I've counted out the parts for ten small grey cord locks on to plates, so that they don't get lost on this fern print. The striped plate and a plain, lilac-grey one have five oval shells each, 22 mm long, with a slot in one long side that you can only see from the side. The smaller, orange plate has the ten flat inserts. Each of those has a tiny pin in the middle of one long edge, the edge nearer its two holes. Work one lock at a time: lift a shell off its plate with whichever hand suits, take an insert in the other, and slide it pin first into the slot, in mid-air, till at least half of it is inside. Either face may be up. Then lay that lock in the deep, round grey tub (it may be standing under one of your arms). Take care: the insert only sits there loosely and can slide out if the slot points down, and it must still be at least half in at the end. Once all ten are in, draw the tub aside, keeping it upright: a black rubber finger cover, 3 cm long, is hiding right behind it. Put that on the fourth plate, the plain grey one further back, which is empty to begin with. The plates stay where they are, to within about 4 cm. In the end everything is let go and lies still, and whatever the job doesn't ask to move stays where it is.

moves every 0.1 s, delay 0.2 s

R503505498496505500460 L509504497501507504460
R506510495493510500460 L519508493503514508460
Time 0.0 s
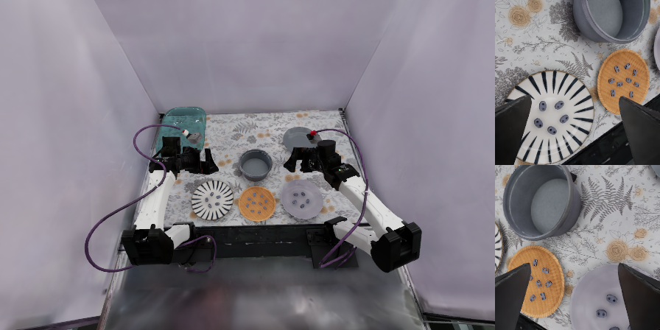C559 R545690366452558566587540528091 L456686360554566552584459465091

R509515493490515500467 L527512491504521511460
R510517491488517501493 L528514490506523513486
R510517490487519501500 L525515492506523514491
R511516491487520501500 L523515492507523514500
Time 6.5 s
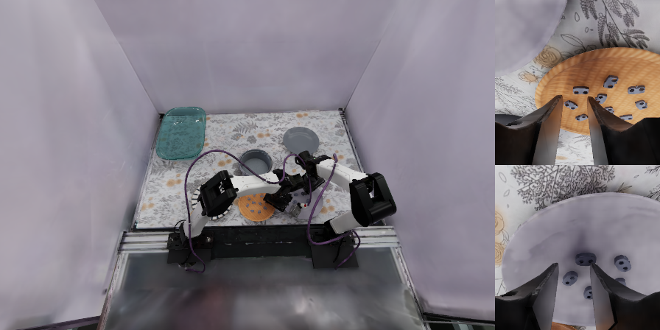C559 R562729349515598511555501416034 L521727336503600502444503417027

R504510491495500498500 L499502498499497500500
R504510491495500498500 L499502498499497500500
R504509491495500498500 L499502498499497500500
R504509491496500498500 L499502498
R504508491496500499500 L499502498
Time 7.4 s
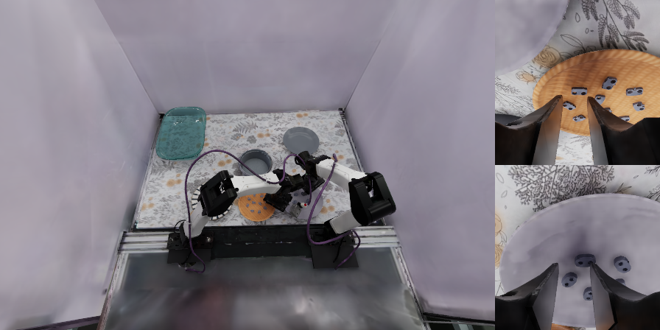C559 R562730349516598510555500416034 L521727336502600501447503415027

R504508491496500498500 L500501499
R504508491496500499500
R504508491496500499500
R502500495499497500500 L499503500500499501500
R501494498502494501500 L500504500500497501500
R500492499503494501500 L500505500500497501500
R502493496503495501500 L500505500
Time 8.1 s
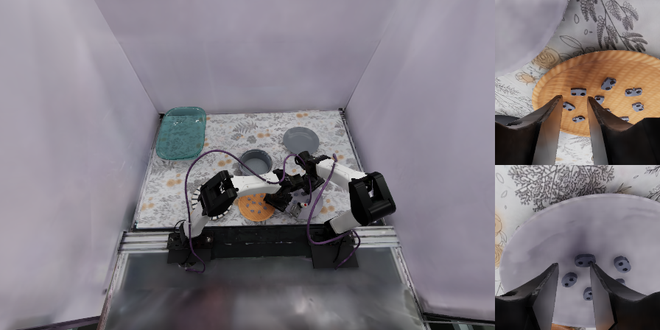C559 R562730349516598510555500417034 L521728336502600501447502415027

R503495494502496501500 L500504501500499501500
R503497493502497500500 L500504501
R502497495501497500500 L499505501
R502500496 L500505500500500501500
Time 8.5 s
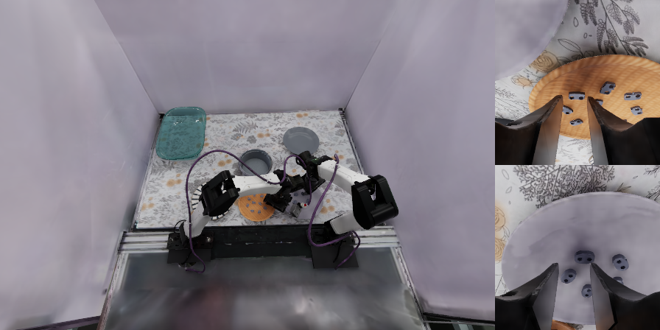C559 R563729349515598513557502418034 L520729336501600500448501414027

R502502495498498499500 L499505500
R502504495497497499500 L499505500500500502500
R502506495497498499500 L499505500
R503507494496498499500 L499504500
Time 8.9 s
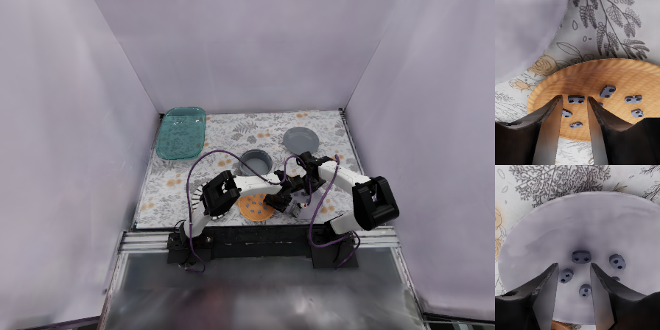C559 R563729348515598513557502418034 L520730336500600500448500414027

R503507494496498499500 L499502501
R502507494496498499500 L500501501
R502507494496497499500
R502506494496497499500 L500501501500499501500
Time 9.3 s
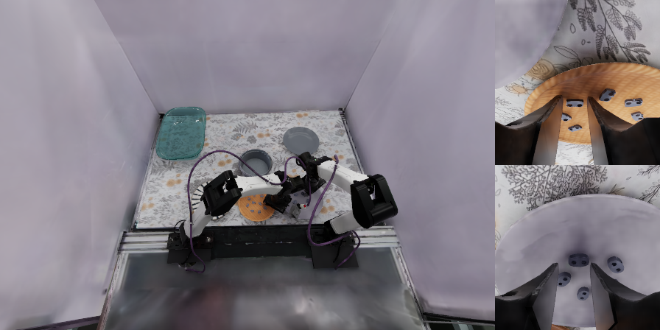C559 R563730348516598510557500418034 L520731335499600500448499414027

R502506494497497499500 L499502501
R501504495497497499500 L500501501
R501503496498497499500 L500502500
R501503496498497499500
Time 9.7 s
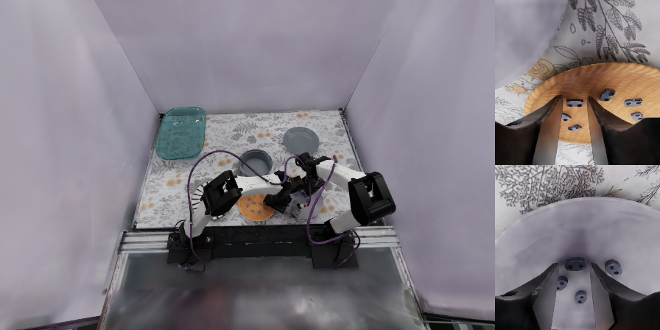C559 R564731347517598508557497418034 L520732335499600500449499414027

R501503496498497499500
R501503496498498499500
R501503496498498499500
R501503496498498499500
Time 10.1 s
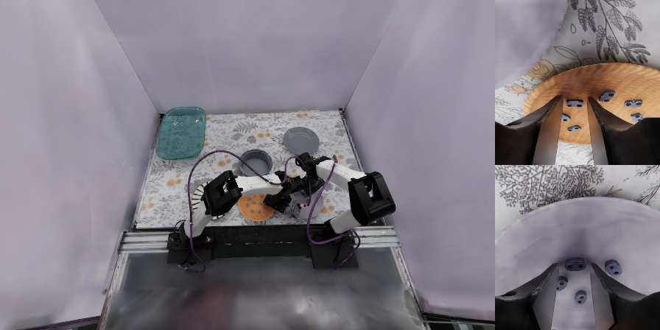C559 R564731347517598508557497418034 L520732335499600499449499414027

R501503497
R500501497499498500467 L500501501500500500473
R500500498500498500467 L500500501500500500473
R500500497500498500480 L499501499500501500484
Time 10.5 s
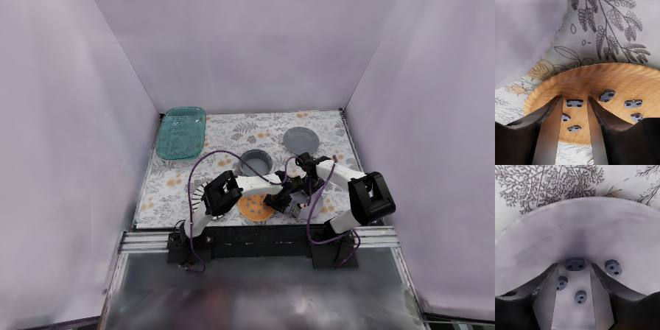C559 R564731347517598508557497418027 L520732336499600500449499414022

R500500497500498500481 L500501499500501500486
R498490498504493502481 L499492499498499496486
R495481498509488504490 L497484501496497492486
R490475499514483507490 L496477501494495488490
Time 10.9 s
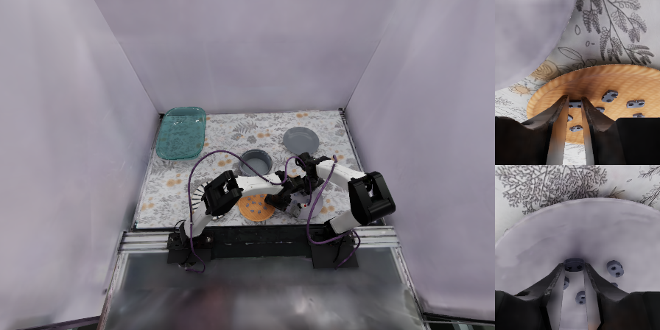C559 R563731348517598509557497418021 L520732336499600500449500414015

R485473501517481509490 L496470500492494484490
R481477501517479510490 L497464503491493481490
R476482502517477511490 L501459506493492478490
R474483504518477512490 L503458507494492476490
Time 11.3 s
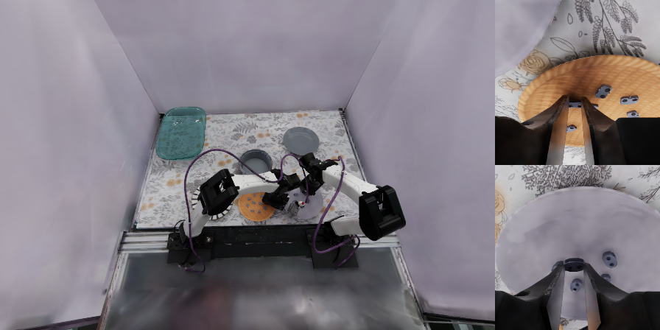C559 R563725347511597521567509426021 L518731335504600494452497412015

R471481506520476512490 L503460506494492476490
R469480507521476513490 L503461506494492476490
R468479508521476513490 L504462506494492476490
R467479508521476513490 L504461507494492475490
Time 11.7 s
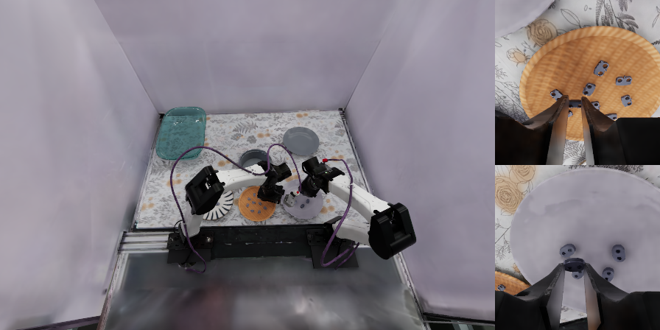C559 R559722346498593536578524442021 L516724337520597488460497408015

R466478509522476514490 L504461507494493475490
R465478509523475514490 L504460507494493475490
R465476509523475514490 L504460507494493475490
R464475509524474514490 L503460506494493475490
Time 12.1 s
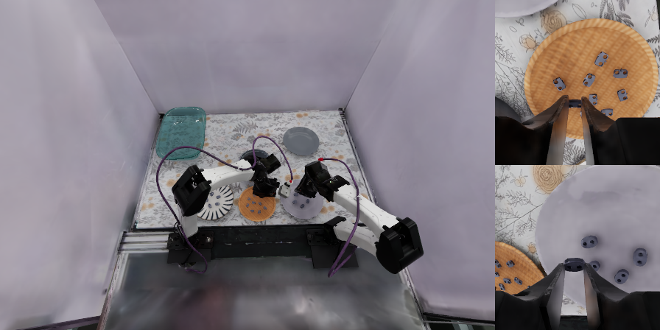C559 R554719346484587547584537460021 L514719338535592484467496406015

R463473509524474514490 L502460506495493475490
R463472508525474515490 L502459507495493475490
R462470507525474515490 L503459507495493475490
R462468507526473515490 L503458507495493474490
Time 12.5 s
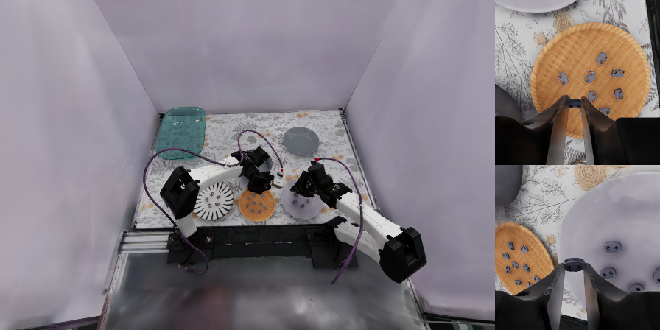C559 R548717347467577555586549483021 L512713341551584481475494403015

R462467507526473516490 L502459507495493474490
R462466506527473516490 L501458506496494474490
R463465505528473516490 L502456507496494474490
R464463504528473516490 L501456507497494474490
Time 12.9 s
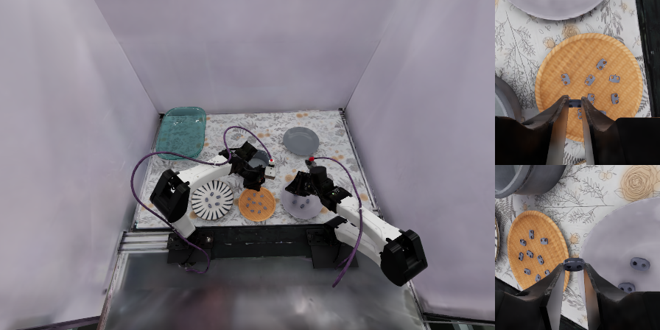C559 R541714348449564558581558508021 L510707343566573481483490402015

R465462504528473516490 L501456507497494475490
R466461504529474516490 L500456506497494475490
R467461503529474516490 L500455507497494475490
R468460502530474516490 L499455507497494475490
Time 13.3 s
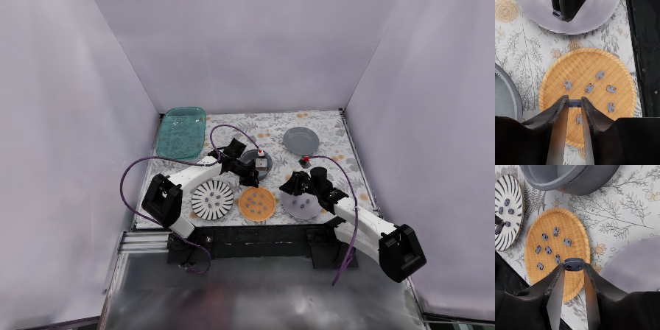C559 R532710348430547553569563536021 L508700346581557484491484402015

R469458501531473517490 L498455507497494475490
R470457500532473517490 L498454507498495475490
R471456498532473517490 L497453507499495475490
R472455496533473517490 L497452507500495475490
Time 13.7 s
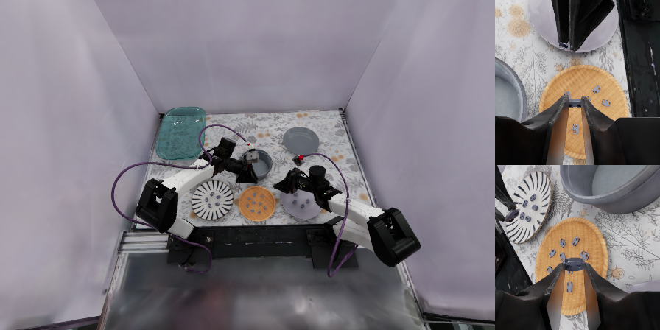C559 R526708350418534546556563555021 L507695348589543488497478402015

R474454496533473517490 L496452507500495476490
R474452496534474518490 L496453507501496478490
R474449497535474518490 L496453507503496480490
R476447499534477517490 L498458505505498484490
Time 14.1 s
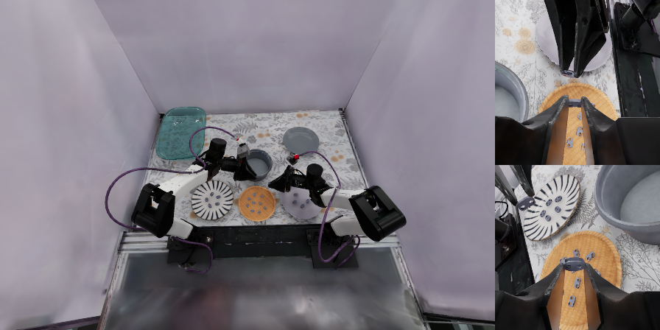C559 R518705350406516530534558574021 L506689351597524494502469405015

R479448497531479515490 L499463502506499488490
R485455494525484512490 L500469500508500491490
R488463493519488509490 L500476499508500493490
R489469493514491507490 L500481499507500495490
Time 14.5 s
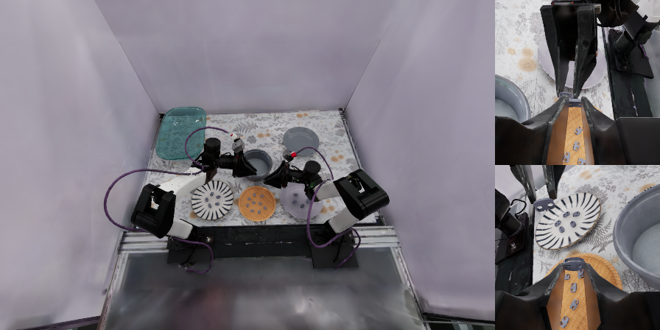C559 R512699352401501516515545588021 L506683353599513497502466406015

R488473494511493505490 L500485498507500496490
R487474495509494505490 L501488497507500496490
R488475496508495504490 L502491496507500496490
R488475497507495504490 L503493496507500496490
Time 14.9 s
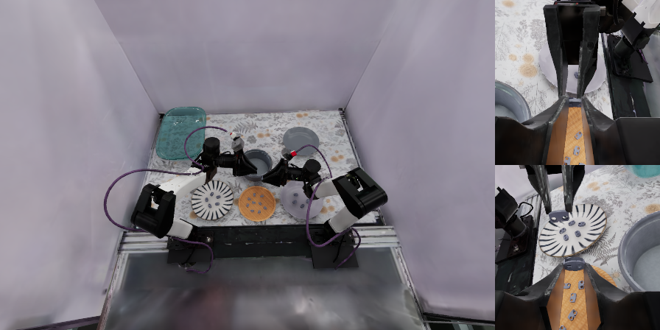C559 R510695351401497511509539592021 L506681353599511497501467406015

R491477498507496504490 L502492498506500497490
R493478498507497504490 L502490499506499497490
R495480497507497504490 L501490501506499497490
R495480497507497503490 L500490501506499497490
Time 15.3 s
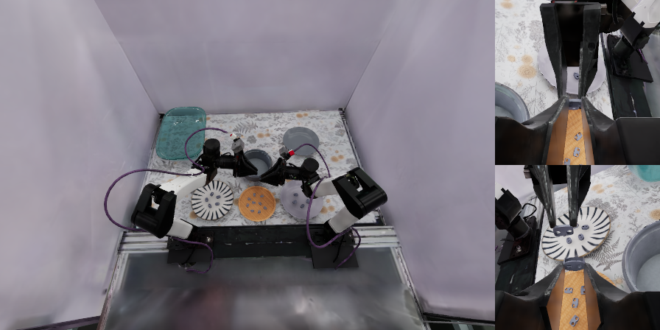C559 R508693351400496509507538592021 L507682352599510497500467406015

R495480497507497504490 L500490501506499498490
R495479497507497504490 L500491501505499498490
R496480497507497504490 L500491500505499498490
R498484497506498503490 L500492500505499498490
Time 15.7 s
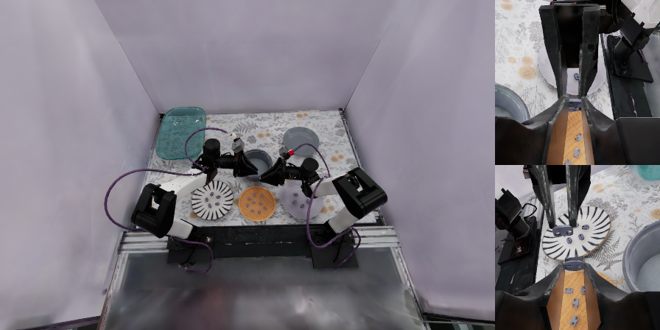C559 R508693351400496509507538592021 L507682353599510497500468405015

R499490497504498502490 L500493500504499498490
R499496497502498501490 L499494499503499499490
L499497500
L500499500
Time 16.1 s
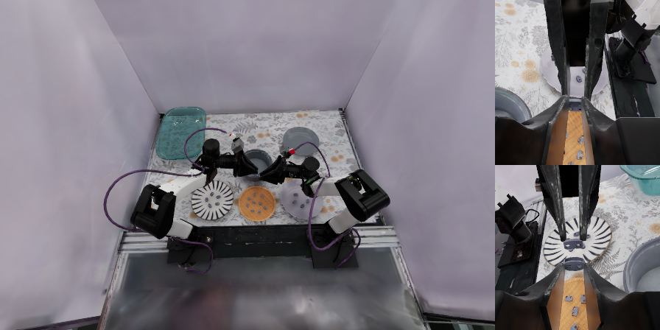C559 R507688351401493508505534594021 L507680353600508498500471404015

hold
R500503501 L500502500
R500503501 L500502500
R500503501 L500502500
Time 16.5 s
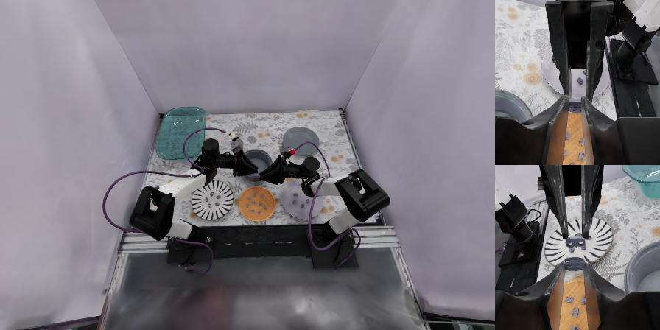C559 R507687350400492506503532595021 L507679353600508499501473404015

R500503501 L500502500
R500503501 L500502500
R500502501 L500502500
hold
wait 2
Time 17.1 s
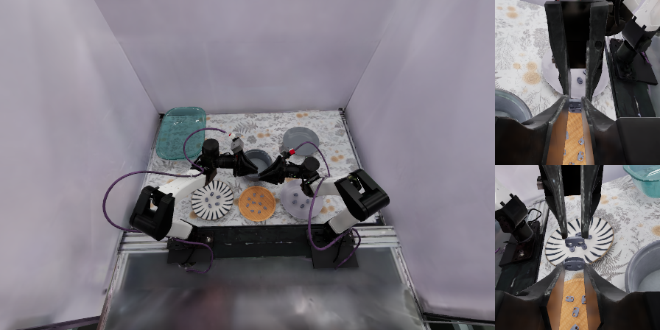C559 R507688350400492506503532595021 L507679353600508498501472404015

hold
L502502499
L503504497500501500490
L503505497
L502505498
L501504500
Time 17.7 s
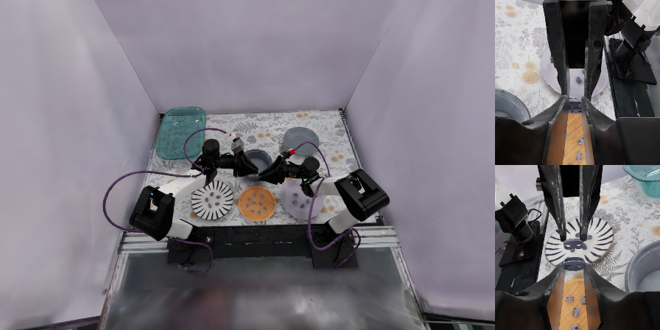C559 R507688350400492506503532595021 L507680352600508498500472404015

L501503501
L501503501
L501503501
hold
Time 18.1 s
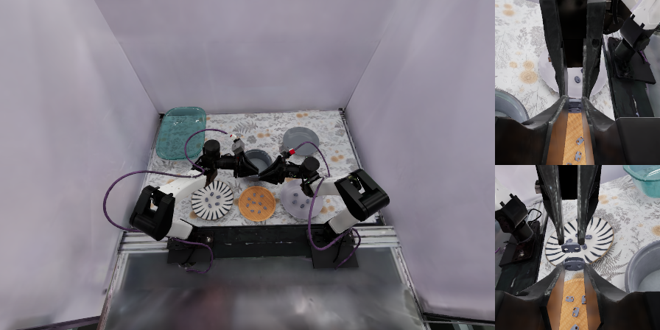C559 R507688350400492506503533594021 L508680352600508498500471404015

hold
hold
hold
hold
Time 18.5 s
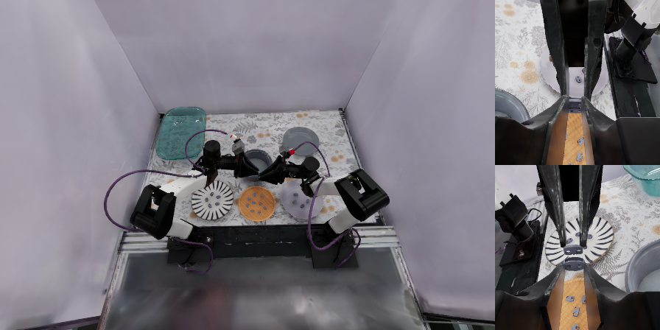C559 R507688350400493506503533594021 L508681352600508498500472404015

hold
L500502499
L500504498
L501506497
L501506498
L501505498
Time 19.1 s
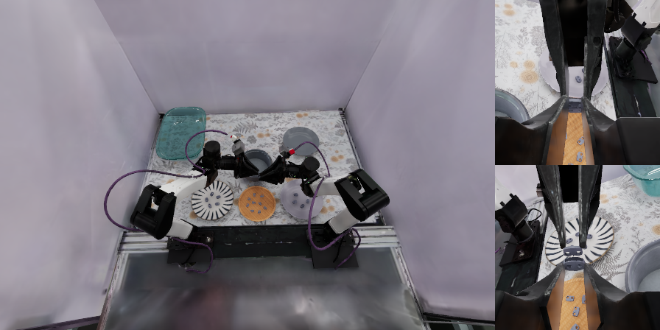C559 R507688350400493506503533594021 L508681352600508498500472404015

L500505498
L500504498
L500504498
L500504499
